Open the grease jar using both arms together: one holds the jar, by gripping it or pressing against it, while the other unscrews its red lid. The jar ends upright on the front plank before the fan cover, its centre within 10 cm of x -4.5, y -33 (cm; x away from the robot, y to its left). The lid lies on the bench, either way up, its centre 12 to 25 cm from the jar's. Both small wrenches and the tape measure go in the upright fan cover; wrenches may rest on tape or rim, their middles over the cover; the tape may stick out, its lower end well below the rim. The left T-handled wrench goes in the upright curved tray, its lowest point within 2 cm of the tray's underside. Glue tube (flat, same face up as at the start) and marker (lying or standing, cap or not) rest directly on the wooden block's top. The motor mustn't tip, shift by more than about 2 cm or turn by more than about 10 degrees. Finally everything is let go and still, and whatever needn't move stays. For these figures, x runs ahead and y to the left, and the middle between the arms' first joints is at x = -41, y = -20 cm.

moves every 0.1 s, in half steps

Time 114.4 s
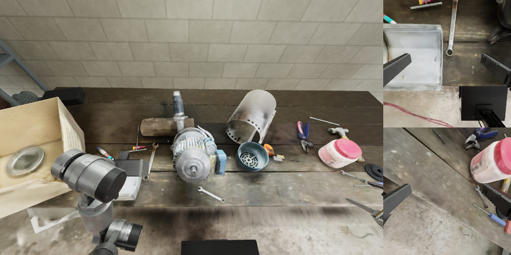C554 R654637279501582557579464550092e681634218 L449634298499595531600501501092e445624251

L500498500500500500484
R502498504 L497496497498500501484
R502498504 L497492497500500500465
L495490498500498500470
L495492498498498501460
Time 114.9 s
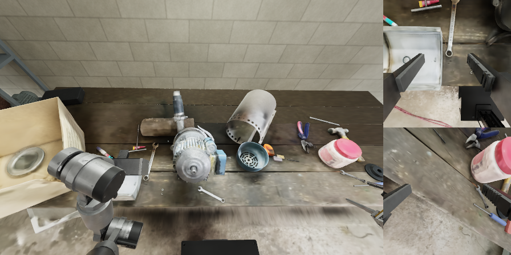C554 R654637279501582557579464550092e681634218 L450632299499595531600501501051e445623252

L495490498498500501466e483490505
L495494498500500500478e481494501
L494500496501500502491
L496502495
L495502498
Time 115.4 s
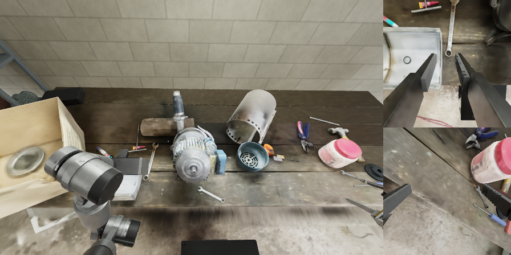C554 R654637279501582558579464550092e681634218 L450631298499595532600501500025e444622253

L495502498
L494502496
L497502497
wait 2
L500500506e501498502
L503504527501496497500e503498503
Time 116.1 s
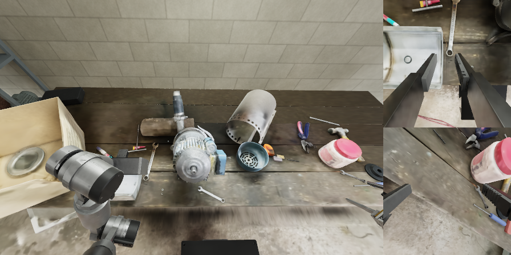C554 R654637279501582558579464550092e681634218 L449632299499595531600501501024e443622253

L503510553502494495500e506498504
L499516574503494492500e506498504
L491524593505492491500e509498505
L482532605508490494500e510498504
L471542610509488496500e510498504
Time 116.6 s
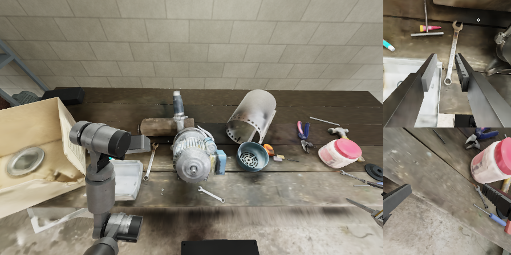C554 R654637279501582558579464550092e681634218 L447638322502593536600495508024e445621254

L461552608508490499500e511496506
L451560601507492501500e511496506
L448566587506494504500e511496506
L449568574504494505500e510496504
L453566559505496507500e510496504
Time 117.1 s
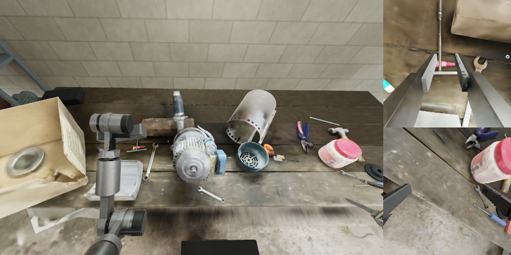C554 R654637279501582558579464550092e681634218 L434655346497591541599497514024e448620256

L462558544503500507500e510498502
L473546529e506498504
L485524517e503498503
L494508507e502500499
hold
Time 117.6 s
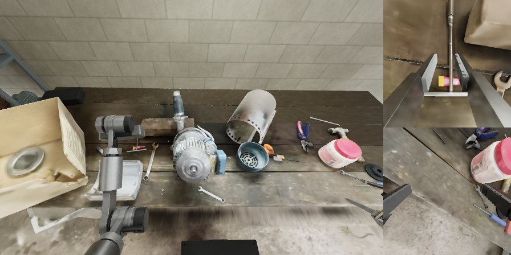C554 R654637279501582558579464550092e681634218 L429663351495591542599499514024e449619257

hold
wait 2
L501508497
L503516497501500502500
L506518498
L506520498
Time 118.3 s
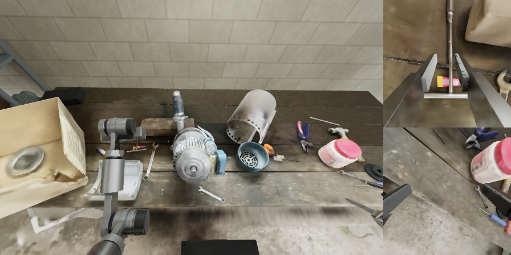C554 R654637279501582558579464550092e681634218 L429666351494590542599500514024e450621255

L505520496
L503520497500498500500
L503518497
L504518498
L506520498
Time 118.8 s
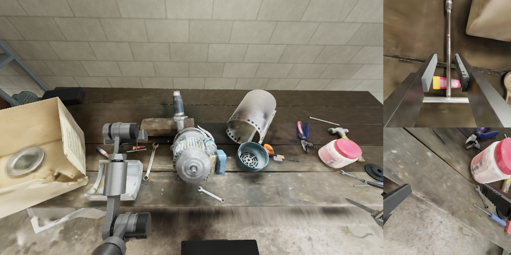C554 R654637279501582558579464550092e681634218 L430670351494590542599500515024e451623253

L504510498
L499506498
L500504500
L500504500
L500504500
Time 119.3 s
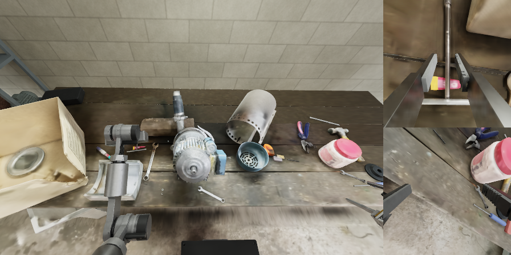C554 R654637279501582558579464550092e681634218 L431672350494590542599500515024e451623253

L500506500
L500506500
L500504500
L500504500
L500506500
L500500500
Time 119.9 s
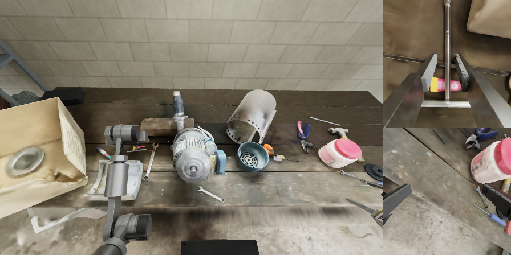C554 R654637279501582558579464550092e681634218 L431673351494590543599500515024e451623253

L500500500
L499504498
hold
L501498497
L501498497
hold
L500500500500500500487
L499500498500500500487
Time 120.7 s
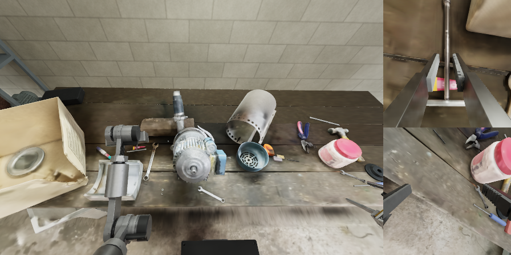C554 R654637279501582558579464550092e681634218 L431673350494590543599500515016e451624252

L499500498500500500493
hold
hold
hold
L500500500500500500488
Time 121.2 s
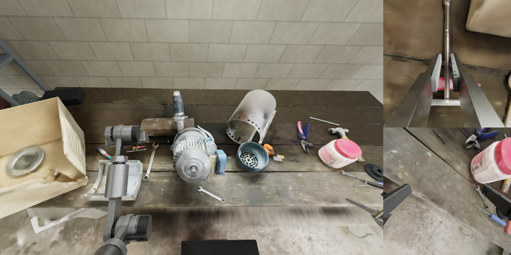C554 R654637279501582558579464550092e681634218 L431673350494590543599500515009e451624252

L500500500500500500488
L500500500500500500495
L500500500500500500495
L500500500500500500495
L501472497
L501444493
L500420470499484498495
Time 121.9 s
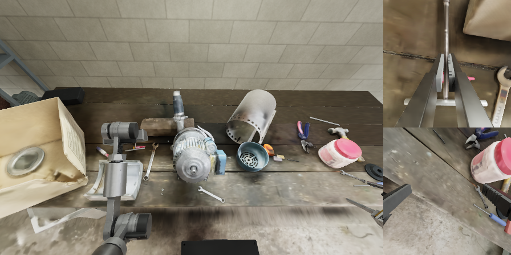C554 R654637279501582558579464550092e681634218 L431665348493591542598500517006e452623254

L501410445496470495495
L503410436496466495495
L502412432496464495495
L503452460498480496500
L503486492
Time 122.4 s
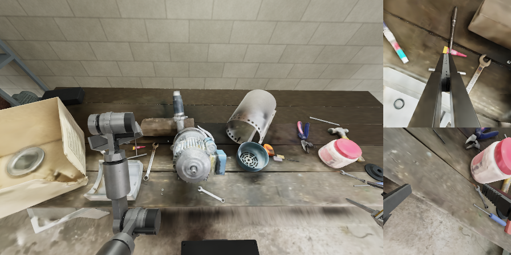C554 R654637279501582558579464550092e681634218 L431646335487592537591497541000e458620257

L500500500
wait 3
L499508509500502500514
L498518516501504502508
L495520519
L495516515501502502500
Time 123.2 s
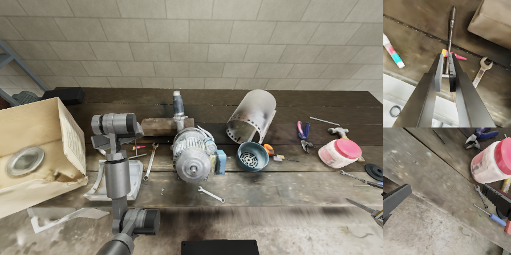C554 R654637279501582558579464550092e681634218 L431650338487592537592497539008e457621256

L495514515501504502507
L496518517501504502507
L495520519
L495518519500504500500
L496516517501504502500
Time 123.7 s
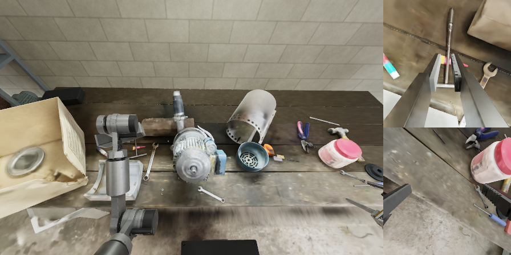C554 R654637279501582558579464550092e681634218 L430655342487591538593498536014e456621256

L497514514503504501500
L497514512
L497512512500502500508
L498510510501502502508
L498510510
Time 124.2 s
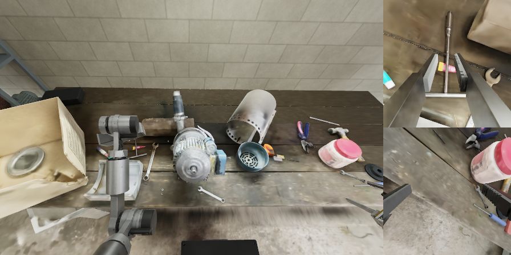C554 R654637279501582558579464550092e681634218 L429658346487591540594498534022e455621256

L498510510
L497508508500502500500
L499506507
L499506507
L498506505501502502500
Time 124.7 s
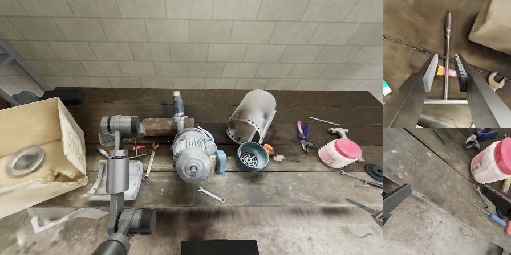C554 R654637279501582558579464550092e681634218 L429660347487591540595499532022e454620256

L498506505
L498504505
L498504505
L500504504
L499504503
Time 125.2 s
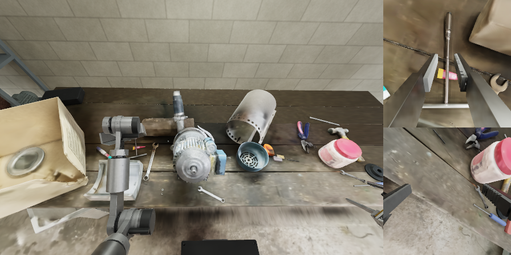C554 R654637279501582558579464550092e681634218 L429661349487591540595499532022e454620256

L499502503
L499502503500502500500
L499504503
L498504505
L498502505
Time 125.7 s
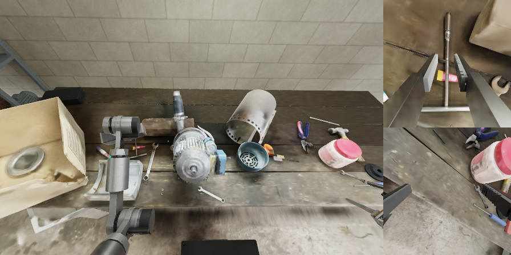C554 R654637279501582558579464550092e681634218 L429662349488591540595499531022e453620256

L499502503
L499504503
L499504503
L499502503501502502500
hold
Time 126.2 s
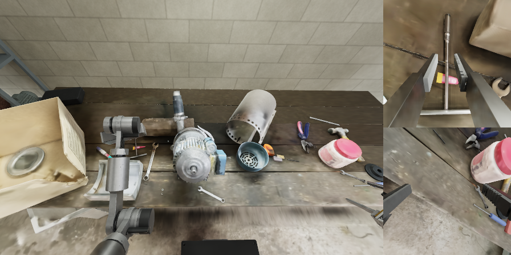C554 R654637279501582558579464550092e681634218 L428663350487591541595500530022e453620256

hold
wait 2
L500508500
L500514500
L500514500
L500512500
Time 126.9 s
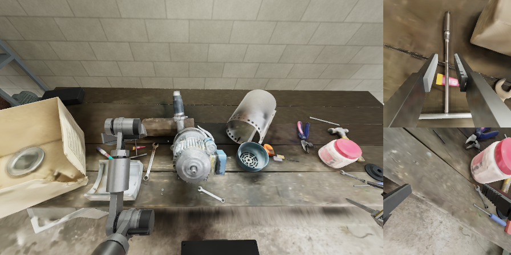C554 R654637279501582558579464550092e681634218 L428665350487590541595500530022e453621256

L500512500
L500510500
L500510500
L500508500
L500508500
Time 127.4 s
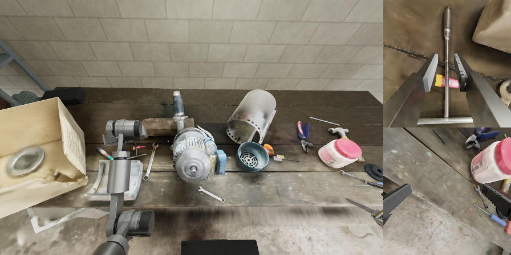C554 R654637279501582558579464550092e681634218 L428667351487590541595500530022e453621255

L500508500
L499506498
L499506498
L500506500
L500506500
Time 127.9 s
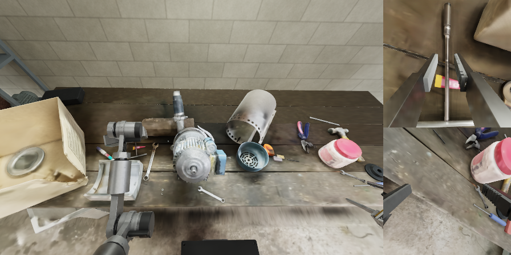C554 R654637279501582558579464550092e681634218 L428669350487590541596500530022e453622255

L500504500499500498500
L500504500
L500506500
L500506500
L500504500
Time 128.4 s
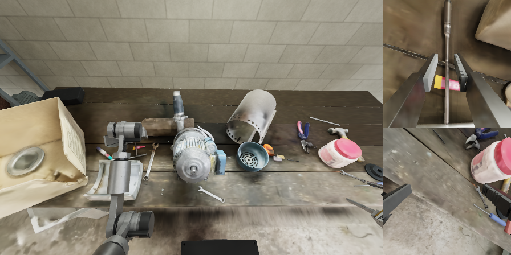C554 R654637279501582558579464550092e681634218 L428670350488591541595500530022e453622254

L500504500
L500506500
L502504499
hold
hold
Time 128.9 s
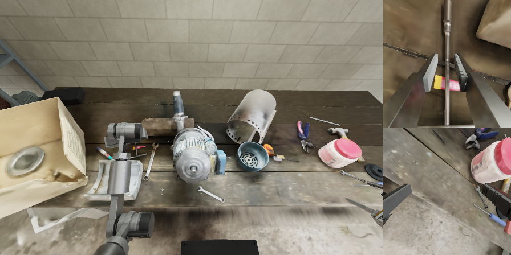C554 R654637279501582558579464550092e681634218 L428671350488591540596500530022e453622254

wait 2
L497502499
L497504499
L500504500
L500504500
L500504500
L500504500
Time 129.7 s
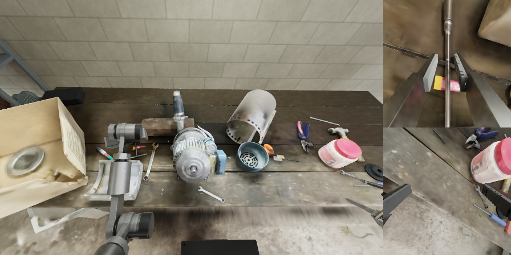C554 R654637279501582558579464550092e681634218 L428672350488591541596500530022e453623254

L500504500
L500506500
L500504500
L500504500
L500500500
L500500500
L499500498
hold
